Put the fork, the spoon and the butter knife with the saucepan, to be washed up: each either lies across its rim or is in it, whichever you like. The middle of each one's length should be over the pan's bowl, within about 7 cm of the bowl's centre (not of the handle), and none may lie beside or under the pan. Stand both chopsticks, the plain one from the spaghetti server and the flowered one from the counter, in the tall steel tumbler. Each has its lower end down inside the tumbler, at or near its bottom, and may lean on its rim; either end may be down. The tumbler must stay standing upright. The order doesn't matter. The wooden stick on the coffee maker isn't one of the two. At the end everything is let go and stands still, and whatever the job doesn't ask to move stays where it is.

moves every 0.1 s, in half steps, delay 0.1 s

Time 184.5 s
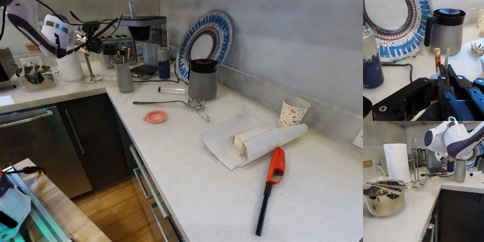C533 R429547485596526501500501400010e374481375

R500500500500500500512
hold
hold
hold
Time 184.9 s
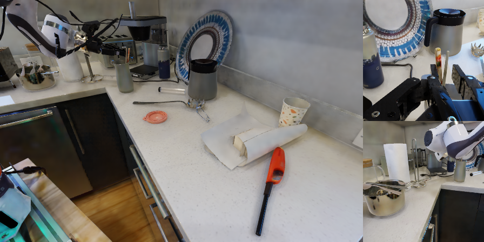C533 R429547485596526501500501400026e374481375

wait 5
R480490498
R460478500
R431452499501500502533
R408430500500500503533
R400410496500502503531
R400398493500502506522
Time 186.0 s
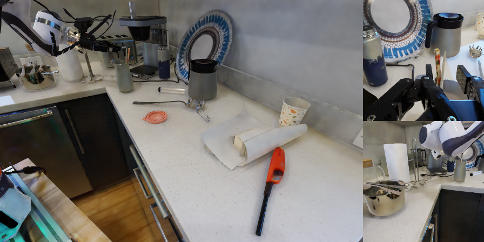C533 R418539486597525501501501400047e371480375

R431426493500502506513
R465458493
R492488494
R505502493
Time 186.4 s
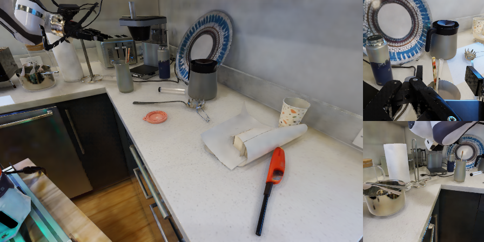C533 R408529486597525501501501400060e367479373

R506504495
R505504496
R503502497
hold
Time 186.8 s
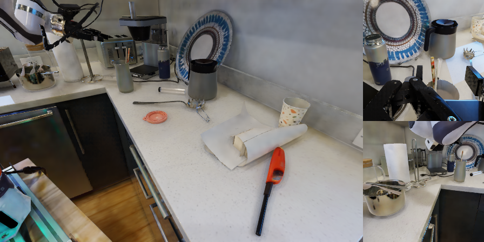C533 R409530485597526500500501400060e367479373

hold
hold
hold
hold
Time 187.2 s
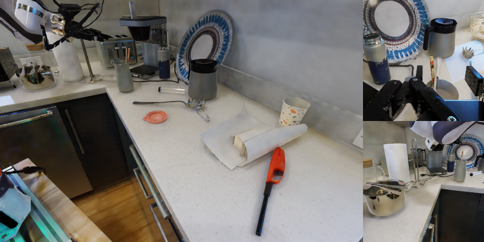C533 R409530485596527500500501400060e368479373

hold
hold
hold
hold
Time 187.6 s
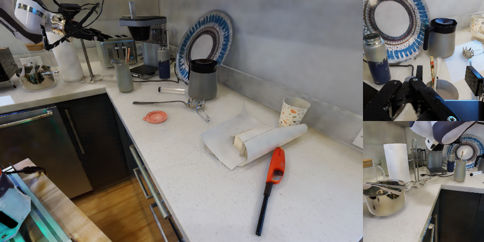C533 R409530485596527500500501400060e368479373

hold
hold
hold
hold
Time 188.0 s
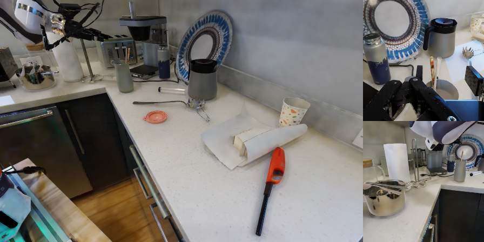C533 R409530485596527500500501400060e368479373

hold
hold
hold
hold
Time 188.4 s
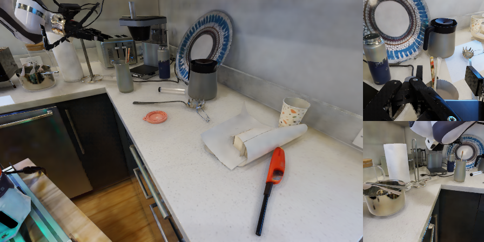C533 R409530485596527500500501400060e368479373

done
